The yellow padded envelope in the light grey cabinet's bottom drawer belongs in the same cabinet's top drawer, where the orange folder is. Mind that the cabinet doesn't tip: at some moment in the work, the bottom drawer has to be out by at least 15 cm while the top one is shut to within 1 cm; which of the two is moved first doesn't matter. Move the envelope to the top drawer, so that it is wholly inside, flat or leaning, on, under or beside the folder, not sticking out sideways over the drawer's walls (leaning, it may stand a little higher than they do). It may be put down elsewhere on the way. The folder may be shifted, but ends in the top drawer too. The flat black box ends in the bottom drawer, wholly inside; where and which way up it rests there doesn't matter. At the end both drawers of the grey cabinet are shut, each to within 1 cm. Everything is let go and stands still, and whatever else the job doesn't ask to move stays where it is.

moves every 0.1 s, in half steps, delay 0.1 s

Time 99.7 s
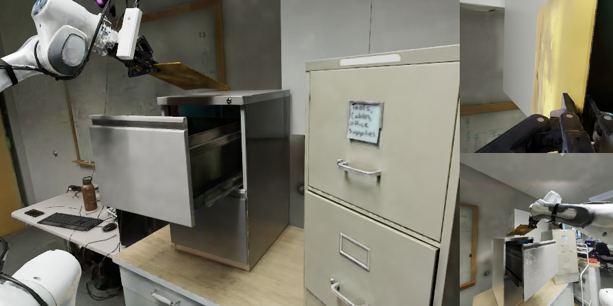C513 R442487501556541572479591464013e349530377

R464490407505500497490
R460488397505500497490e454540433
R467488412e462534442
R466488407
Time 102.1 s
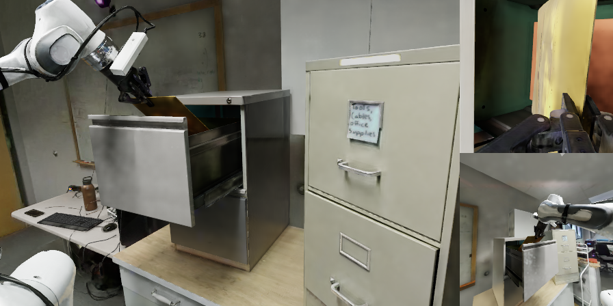C513 R440514487547572552464569437012e348530370

R539536567505498504490
R541538570505498504490
R537534567505498505490
R537532567505498505490
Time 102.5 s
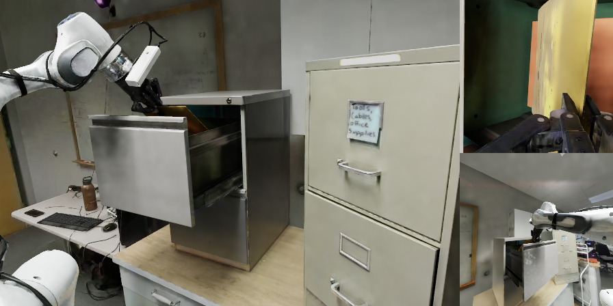C513 R445523495547573549463567436012e351528375

R535528566507498504490
R530516563507496504490
R527510558509496505490
R525502553510496503490
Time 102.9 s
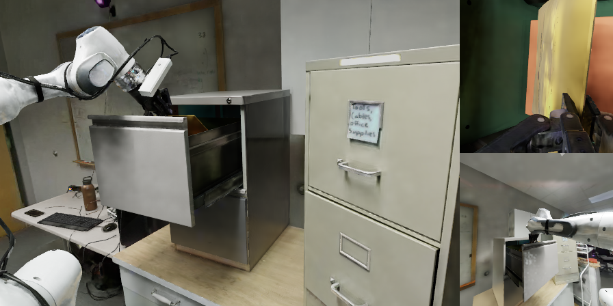C513 R450530503546575548462565434012e355526380

R523500552510498503490
R520502547510498503514
R517506542507498504513
R513514535505498505540
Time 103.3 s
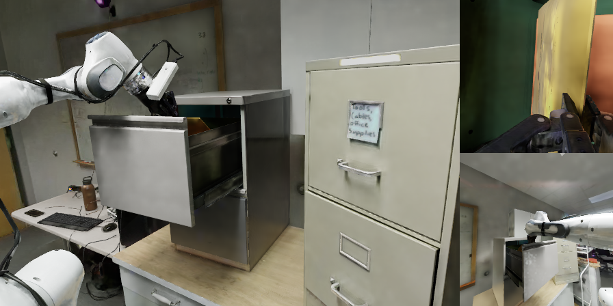C513 R453533508546574549462566435016e358525384

R512518532502498507534
R513526529497496510540
R513532527494496515540
R510544517488494520540
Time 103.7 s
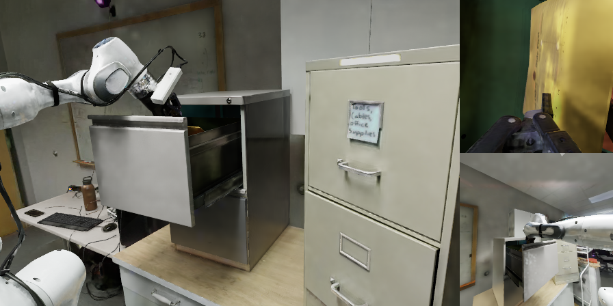C513 R454537511544576547461563433052e360524387

R504552509485494523530
R498558499482492526521
R491564493482492528512
R490566491481490530500
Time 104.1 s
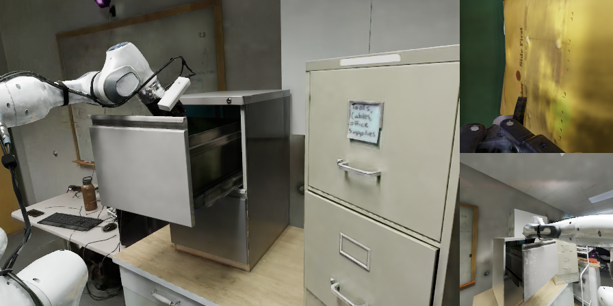C513 R455546511536584541456554428086e365522389

R488566490481490530500
R490564493481490532500
R491562495480490534500e587466508
R492558498482490534500e589468508
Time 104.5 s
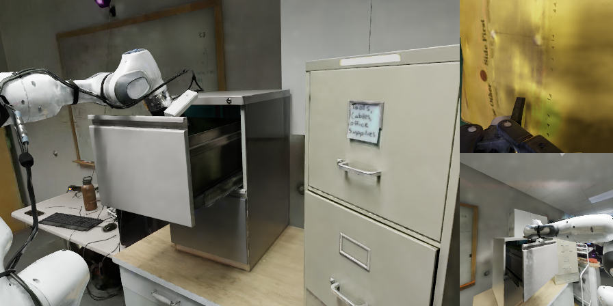C513 R453557509523592532452539422088e371519390

R492556498484490533500
R489550495488494528500
R488546490490496520500
R483542485492498512500
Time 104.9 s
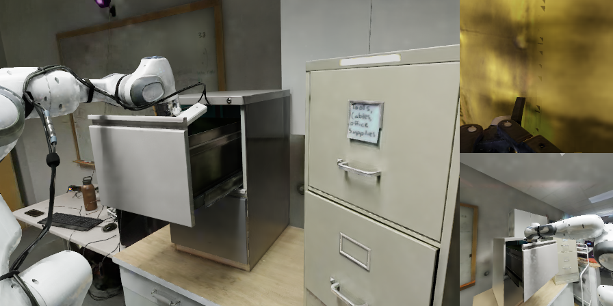C513 R452566507509597524450525417088e380516392

R480542482493498509500
R478540473494500507500
R474538466494500507500
R474526459496500505500
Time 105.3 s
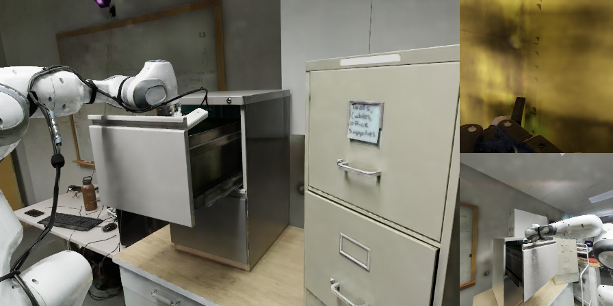C513 R451569506506597522450522416088e381516391

R475512458
R481470465502500501500
R489432474505500497500
R491402479507500496500
